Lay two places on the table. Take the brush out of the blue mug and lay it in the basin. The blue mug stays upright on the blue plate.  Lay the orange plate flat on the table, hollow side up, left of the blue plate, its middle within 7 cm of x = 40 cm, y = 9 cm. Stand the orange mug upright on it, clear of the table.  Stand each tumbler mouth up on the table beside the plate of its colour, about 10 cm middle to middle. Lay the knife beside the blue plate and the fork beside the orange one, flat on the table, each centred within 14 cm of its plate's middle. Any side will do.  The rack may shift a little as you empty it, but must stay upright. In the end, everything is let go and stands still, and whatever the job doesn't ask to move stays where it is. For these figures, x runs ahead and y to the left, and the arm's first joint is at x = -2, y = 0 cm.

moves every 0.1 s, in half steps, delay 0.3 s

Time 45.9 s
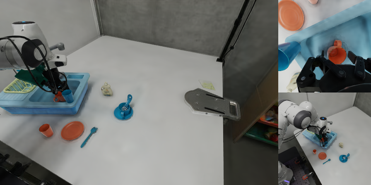C542 R399627382499600500409500541077e403474304

hold
R502496499
R501496497
R500496496
R500496496
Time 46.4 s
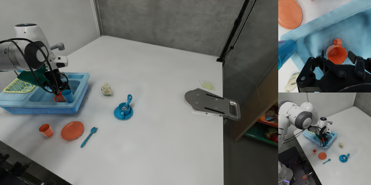C542 R399629384500600500409500541077e402476306

R500496496
R500496496
R500496496
R500496496
R500496496500498500460
R500498496500498500460
R500496496500498500460
R500496496500498500460
R500486496500500500460
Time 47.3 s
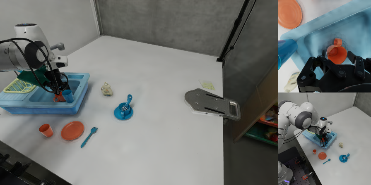C542 R399629384500600500409500541069e402476306

R500476496500500500460
R500444496500500500460
R502416495
R503390479
R501372462
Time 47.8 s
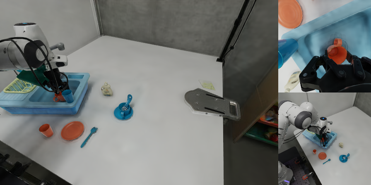C542 R400627384500600501409500541059e402475304

R502368425495500503490
R505368394496500504490
R508382361494500505490
R511392340496498504490
R520428331496498504490
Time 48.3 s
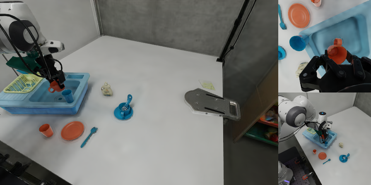C542 R401609382502600502409501541059e402463294

R526458330
R542512353
R554556381
R567598419504496503490
R579626449
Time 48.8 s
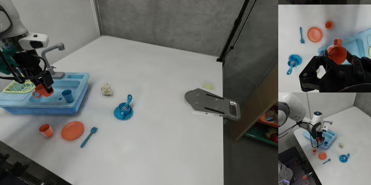C542 R405596355501600499409502542059e401448275

R580642477
R576654495
R558648509
R544640520
R528616529
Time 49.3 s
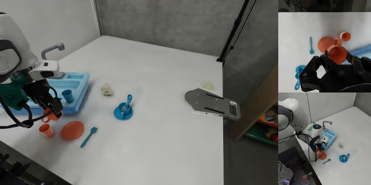C542 R418612338501600500409501542059e406451277

R521596532
R515568530
R513548529
R512530528
R513520525
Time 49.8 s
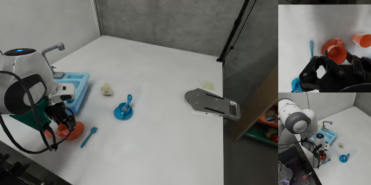C542 R423632336500600500409500542059e414464293

R511514521
R512514519
R512514519
R512514519
R508514516
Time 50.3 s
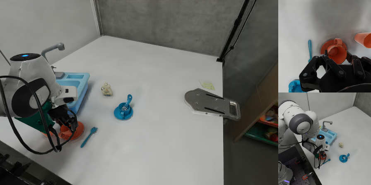C542 R423635337500600500409500542059e414468296

R505512511
R503508505
R501504502
hold
hold
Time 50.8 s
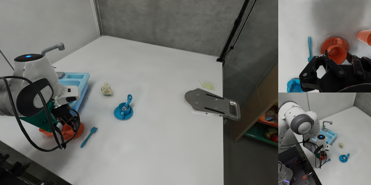C542 R424636339500600500408500540059e415469297

R499496498
R499496498
R499496498
R499496498
R499496498
R499496498
R499496498
R499494498498502501522
R499494498498502501522
R499484498498502501522
R499472498498502501515
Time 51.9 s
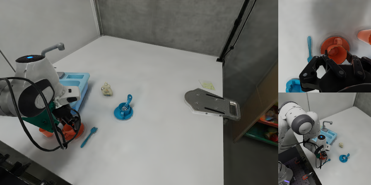C542 R424637340500600500408500540059e415470298

R498442496498500501506
R496414493
R487384496496500502486
R477364498497500504486
R461354511497500504488
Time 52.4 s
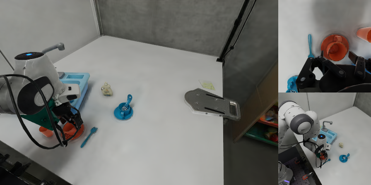C542 R425634341501600501408500540080e414467296

R450350521
R449354537
R455360548
R484392562
R513422579
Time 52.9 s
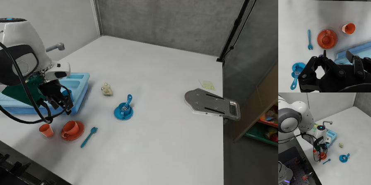C542 R419612347500600502408499540066e409453282

R533476575
R543520568
R534546545495500503500
R525558528495500503500
R517548516494500501500
